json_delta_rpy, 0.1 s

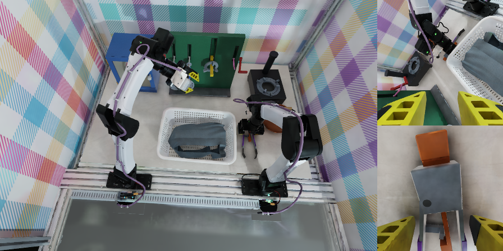R 272 -254 15, 2 0 -100, 1 -100 0, 63. L 308 35 339, -11 -80 -59, -63 51 -58, 35. Camera -182 30 944, 46 2 -89, 5 -100 0

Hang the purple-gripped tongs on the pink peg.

{"right": {"rotation": {"roll": 0.2, "pitch": 0.3, "yaw": 0.0}, "grip": 0.64}, "left": {"grip": 0.40}}
